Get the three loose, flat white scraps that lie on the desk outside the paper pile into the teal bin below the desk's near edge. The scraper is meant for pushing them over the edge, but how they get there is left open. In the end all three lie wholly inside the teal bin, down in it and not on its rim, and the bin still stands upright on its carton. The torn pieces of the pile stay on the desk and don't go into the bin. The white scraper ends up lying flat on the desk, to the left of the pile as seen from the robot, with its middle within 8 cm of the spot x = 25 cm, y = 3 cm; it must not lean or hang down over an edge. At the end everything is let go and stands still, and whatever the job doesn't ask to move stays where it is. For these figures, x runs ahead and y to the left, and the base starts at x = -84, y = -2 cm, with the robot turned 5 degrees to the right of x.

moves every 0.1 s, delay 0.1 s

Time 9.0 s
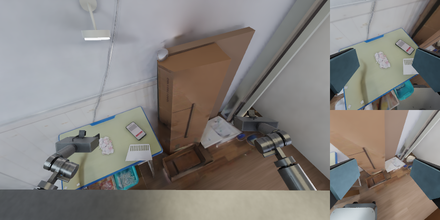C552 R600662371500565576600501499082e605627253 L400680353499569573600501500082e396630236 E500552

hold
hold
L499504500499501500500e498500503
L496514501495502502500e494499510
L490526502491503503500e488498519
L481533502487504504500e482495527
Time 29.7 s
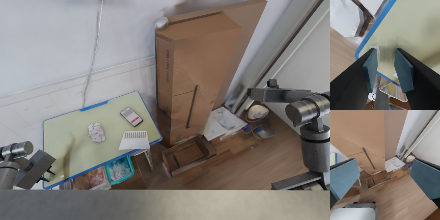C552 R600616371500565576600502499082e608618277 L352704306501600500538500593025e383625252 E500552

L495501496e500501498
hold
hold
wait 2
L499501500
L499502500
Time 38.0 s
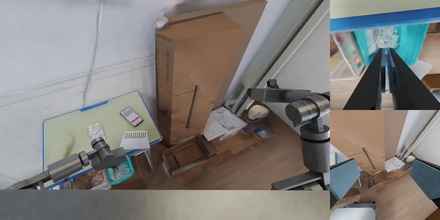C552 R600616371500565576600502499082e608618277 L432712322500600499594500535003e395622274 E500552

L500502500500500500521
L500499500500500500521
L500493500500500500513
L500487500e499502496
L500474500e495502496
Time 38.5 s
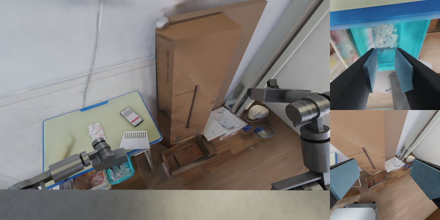C552 R600616371500565576600502499082e608618277 L433712322500600499594500534025e396622274 E500552

L501463500
L501460501
L500460501
L500459501
L500459501
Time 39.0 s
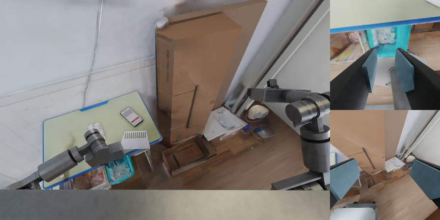C552 R600616371500565576600502499082e608618277 L433693320500600498594501534026e393622273 E500552

L501477501
L501495502
hold
hold
hold
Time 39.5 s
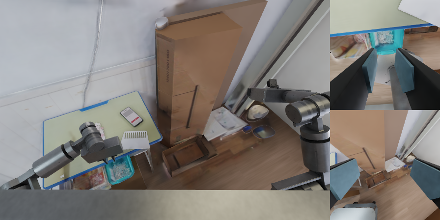C552 R600616371500565576600502499082e608618277 L433684322500600499594500534026e392621275 E500552

L496502499e498501497
L484509498499498499500e493503491
L469518497497495498500e486505484
L453524494497493498500e481505478
L440528491498493498500e476505471
L429529487498492499500e475504468
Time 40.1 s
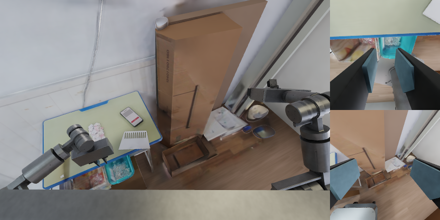C552 R600616371500565576600502499082e608618277 L418692321503600497591498541026e385622267 E500552

L421526483499491500500e475502467
L419522481501492501500e476500466
L421517480501493503500e478498469
L430511480501494504500e482496474
L446506484502495503500e486497479
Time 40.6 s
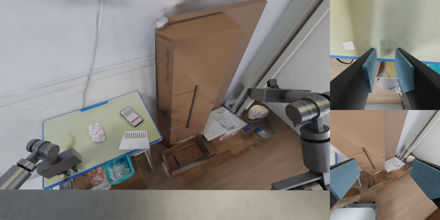C552 R600616371500565576600502499082e608618277 L378703312502600498585499552026e373623252 E500552

L467503489501497502500e492498487
L487501495e497499495
L498500499
hold
hold
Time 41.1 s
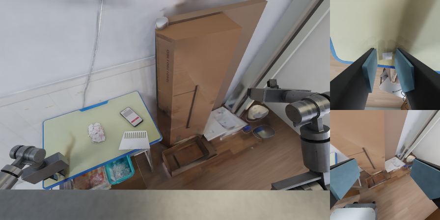C552 R600616371500565576600502499082e608618277 L366704309500600499583501555026e370622247 E500552

hold
L500502500
L501503500
L502503500
L501502500
hold
L500502500
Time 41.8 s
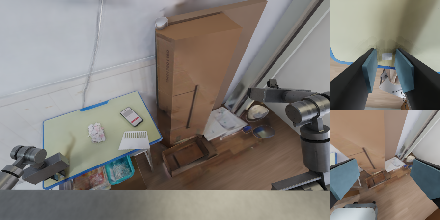C552 R600616371500565576600502499082e608618277 L366705308500600499583501555026e370622247 E500552

L500502500
hold
L500502500
L500502500
L500502500
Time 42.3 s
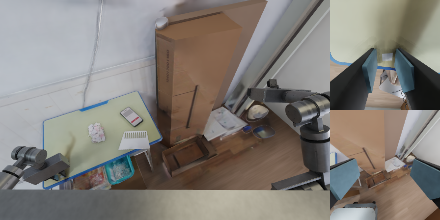C552 R600616371500565576600502499082e608618277 L366706308500600499583501555026e370622247 E500552

hold
L500502500
L500502500
L500502500
hold
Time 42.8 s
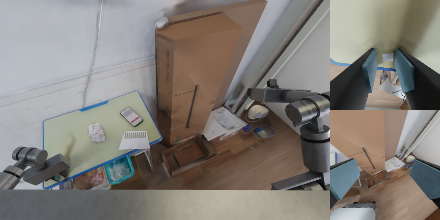C552 R600616371500565576600502499082e608618277 L366707308500600499583501555026e370622247 E500552

hold
hold
L500499500
L500498499
hold
L500500500500500500495
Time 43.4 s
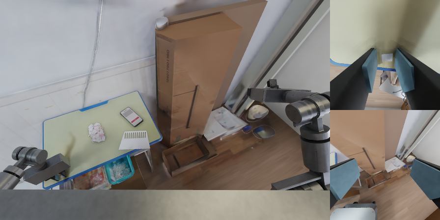C552 R600616371500565576600502499082e608618277 L366706308500600499584501555026e371622247 E500552

L500500500500500500495
L500500500500500500494
L500500500500500500494
L500500500500500500494
L500500500500500500494
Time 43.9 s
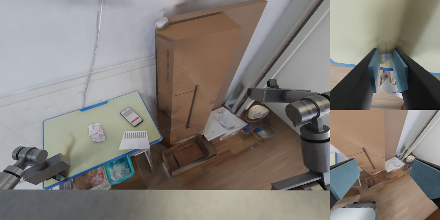C552 R600616371500565576600502499082e608618277 L366706308500600499584501555017e371622247 E500552

L500500500500500500494
L500500500500500500495
L500501500500500500495
L500501500500500500495
L500500500500500500495
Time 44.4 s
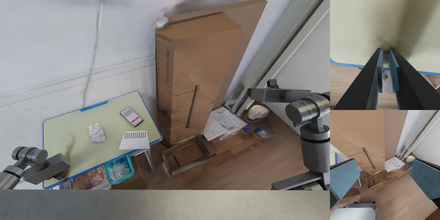C552 R600616371500565576600502499082e608618277 L366706308500600499584501555008e371622247 E500552

L500500500500500500495
hold
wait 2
L500498500500500500507
L500496500
L500493500
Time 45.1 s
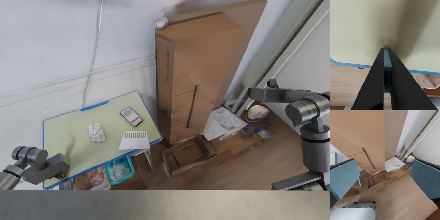C552 R600616371500565576600502499082e608618277 L366706308500600499584501555000e370622247 E500552

L500490500
L500484500
L500480500
L500489501
L500498501
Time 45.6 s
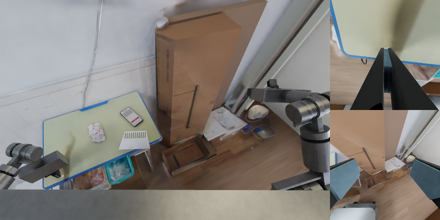C552 R600616371500565576600502499082e608618277 L367699308500600499584501555000e369622246 E500552

hold
hold
L500500500500500500527
L500500500500500500527
L500500500500500500515
hold
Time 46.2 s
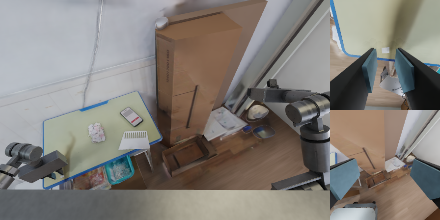C552 R600616371500565576600502499082e608618277 L366698308500600499584501555026e369622246 E500552

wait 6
L499506500e503502500
L499517500e509504502
L499520500e511505502
L500510500e506503501
hold
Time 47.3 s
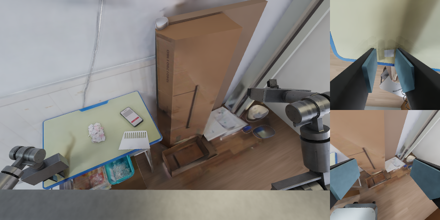C552 R600616371500565576600502499082e608618277 L366704307500600498583501555026e372623246 E500552

hold
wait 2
L501501501
L501502502
L501502502
hold
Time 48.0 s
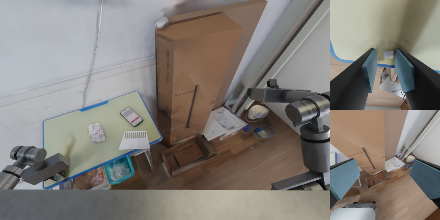C552 R600616371500565576600502499082e608618277 L366705308500600498583501555026e372623247 E500552

L501502501
L500502502
hold
L500501500
L500502500
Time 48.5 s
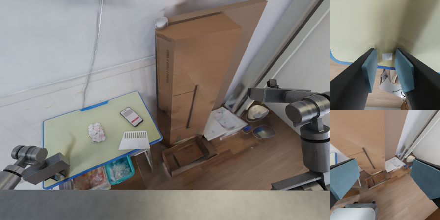C552 R600616371500565576600502499082e608618277 L366705308500600498583501556026e372623247 E500552

L500502500
L501502500
L500502500
L500502500
L500502500
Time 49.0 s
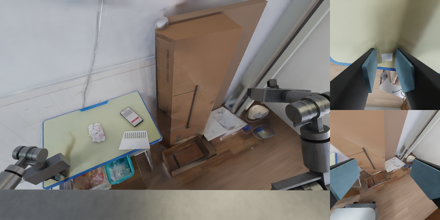C552 R600616371500565576600502499082e608618277 L366706308500600498583501555026e373623247 E500552

hold
L500502500
L500502500
L500502500
L500500500
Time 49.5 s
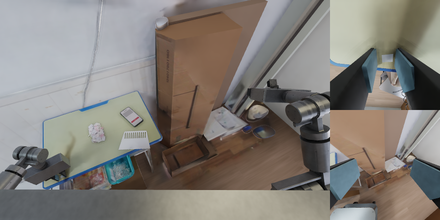C552 R600616371500565576600502499082e608618277 L366707308500600498584501555026e373623248 E500552

hold
hold
hold
L500500499500500500495
L500500499500500500495
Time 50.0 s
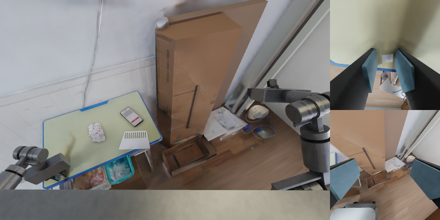C552 R600616371500565576600502499082e608618277 L366707309500600498584501555025e373623248 E500552

L500500500500500500494
L500500500500500500494
L500500500500500500494
L500501500500500500494
L500501500500500500494
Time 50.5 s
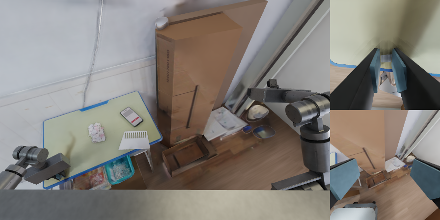C552 R600616371500565576600502499082e608618277 L366707309500600499584501555017e373623248 E500552

L500500500500500500495
L500500500500500500495
L500500500500500500495
L500500500500500500495
L500501500500500500495
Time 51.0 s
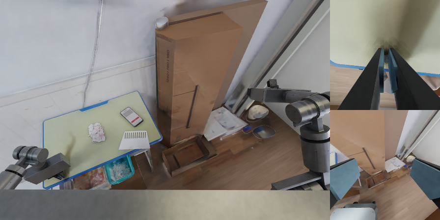C552 R600616371500565576600502499082e608618277 L366707309500600499584501555006e373623248 E500552

hold
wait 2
L500498500500500500507
L500496500
L500493500
L500490500
